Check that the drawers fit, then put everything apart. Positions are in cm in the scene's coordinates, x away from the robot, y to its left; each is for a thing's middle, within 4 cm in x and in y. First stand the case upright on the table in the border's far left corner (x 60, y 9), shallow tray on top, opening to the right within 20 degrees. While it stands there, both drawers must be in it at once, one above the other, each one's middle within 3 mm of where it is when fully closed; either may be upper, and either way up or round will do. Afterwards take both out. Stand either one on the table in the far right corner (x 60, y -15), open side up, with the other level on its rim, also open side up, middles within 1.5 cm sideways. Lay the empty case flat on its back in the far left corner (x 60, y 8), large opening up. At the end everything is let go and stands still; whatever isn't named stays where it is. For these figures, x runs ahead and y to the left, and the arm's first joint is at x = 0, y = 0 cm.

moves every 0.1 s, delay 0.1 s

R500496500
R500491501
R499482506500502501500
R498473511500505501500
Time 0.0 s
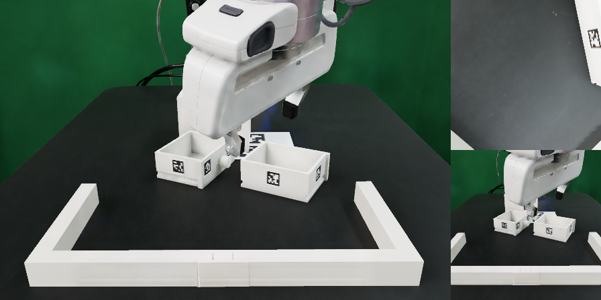C523 R511540362497597524568484571080e504421451

R495461522500509503500
R493452533500513504500
R491447547501517505500
R490445557501520506500
R490446564501523506500
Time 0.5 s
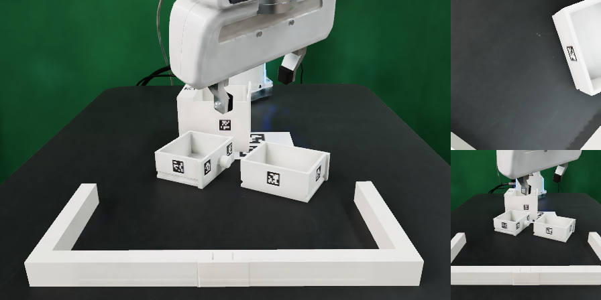C523 R508525372495596526580488559080e504414462

R491448567501524506500
R491449568502524506500
R492450568502524506500
R492451567502525505500
R493452567502525505500
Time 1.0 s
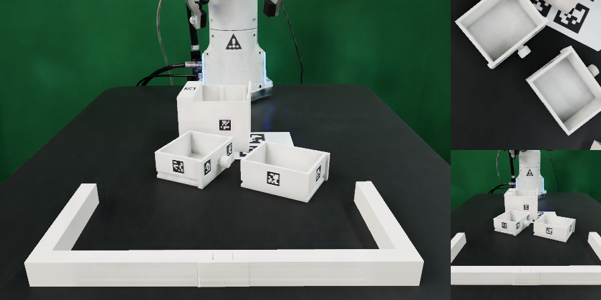C523 R503510391494595531593494537080e504404481

R493454564502524504500
R493455562502523504500
R494461554502521503500
R495467547501518502500
R497476536501514501500
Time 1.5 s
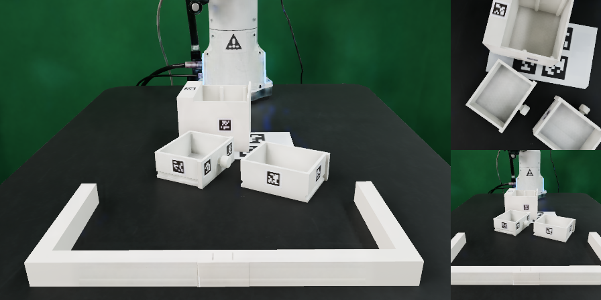C523 R499494411495593537599501511080e504400502

R498483528500511500500
R500490518500508499500
R501494512499506498500
R502496508499505498500
R502497506499504498500
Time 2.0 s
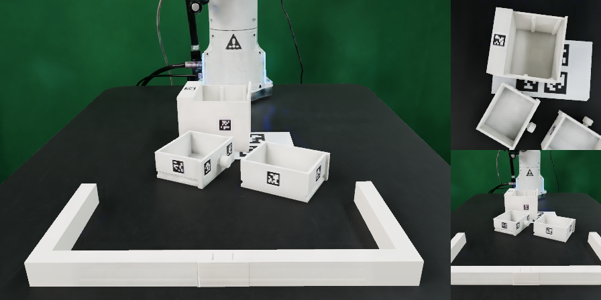C523 R499491416497593538600501506080e505400509

R502496506499504499500
R502496506499504499500
R502496505499503499500
R501496505
R501498503
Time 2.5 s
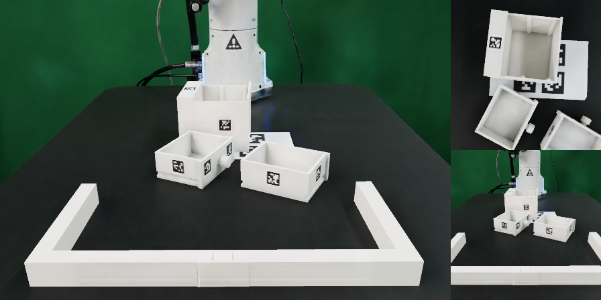C523 R499490417499593537600500502080e505400510

R501499502
hold
hold
hold
hold
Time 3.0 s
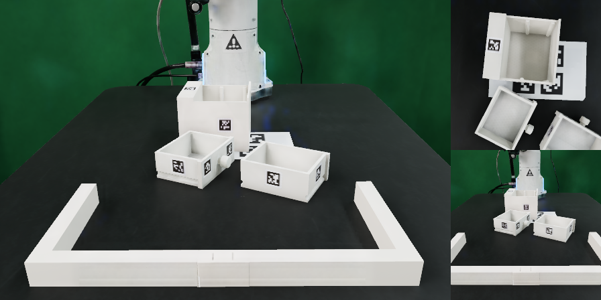C523 R499490418499593537600500502080e505400511

hold
R500501498
R500501498
hold
R500501498
R498503499501502500460
R497504501501503500460
R494509504503508500471
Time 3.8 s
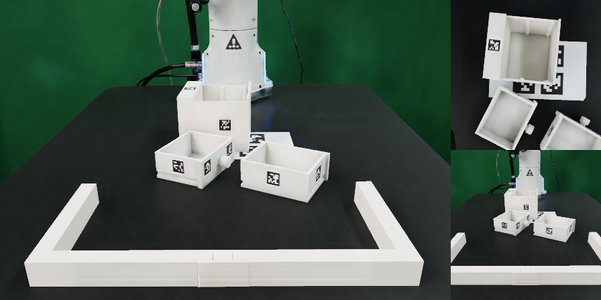C523 R499490418499593537600501500042e505400511

R492513506504511499490
R488519510505516499500
R485524512506520499500
R483527514506523498500
R482529514506524498500
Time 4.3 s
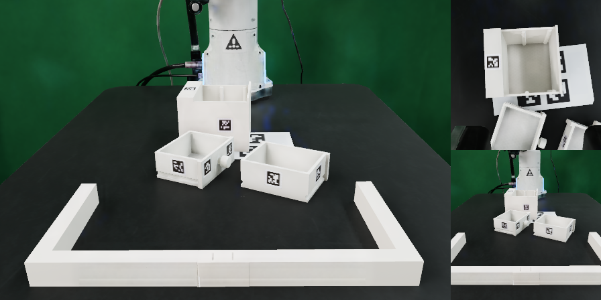C523 R495495422508590542598501481036e505400510

R481530513505525498500
R481530513505525498500
R482530513505526497500
R482530514504526497500
R482531514504526497500
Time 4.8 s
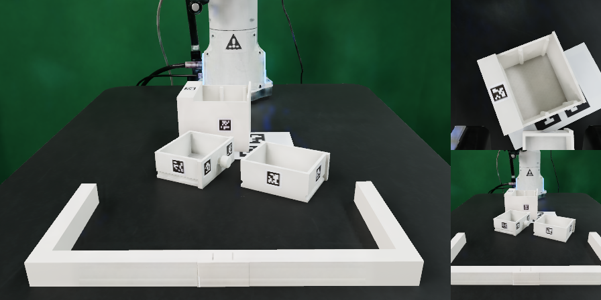C523 R489505428525587543587500450036e503400506

R481531514504525497500
R482531514504525497500
R482530514504525496500
R482530514504526496500
R481531514504526496500
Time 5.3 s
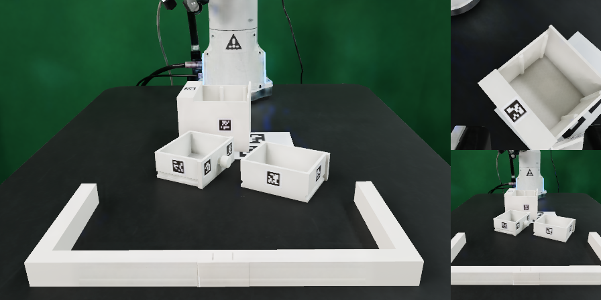C523 R482515434543583537566499425036e500400503

R481531515504526496500
R481531515504525495500
R481531515503525495500
R481531515503525495500
R481532516503526495500
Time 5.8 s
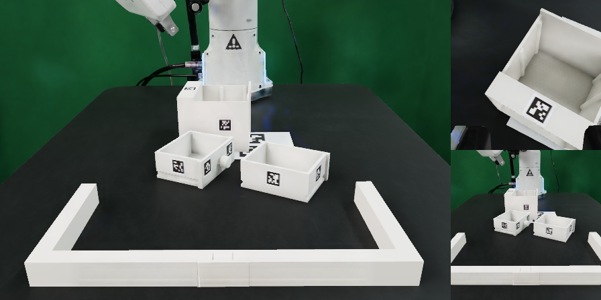C523 R475525440559578523537499407036e496401498

R482531516503525495500
R486524512502518497500
R488521510501515498500
R489519508500513498500
R490518509500512498500
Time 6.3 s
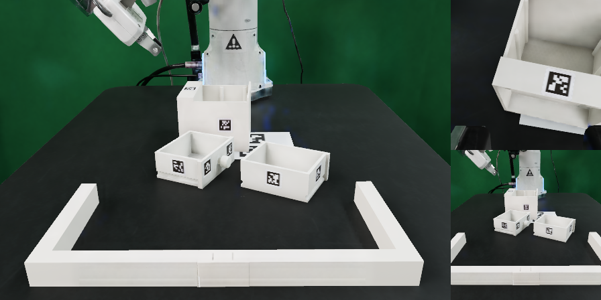C523 R470532444567574508511500401036e491402493

R491516509500509498500
R492515509500507499500
R493514507499506499500
R494513507499506499500
R494513508498505499500
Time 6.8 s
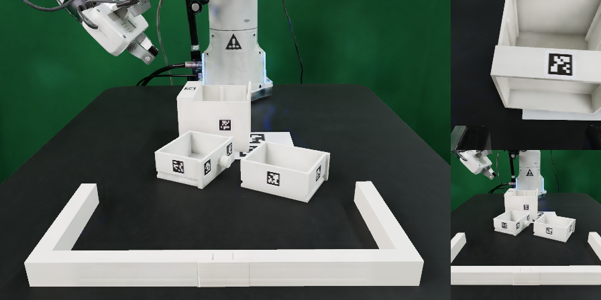C523 R468536445570571500498501400036e489403491

R494511507498503500500
R494511507498503500500
R495511507499503500500
R496509506
R497508506
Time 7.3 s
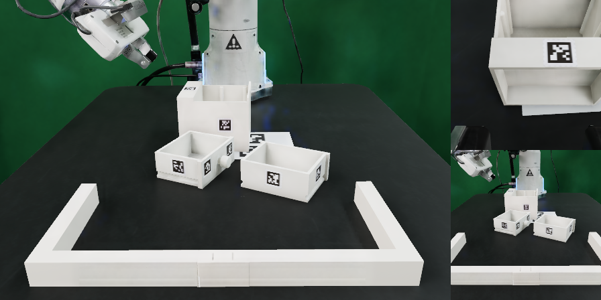C523 R467538446571570495492501400036e487403489

R498507505
R498506504
R498506504
R499505503
R500504502
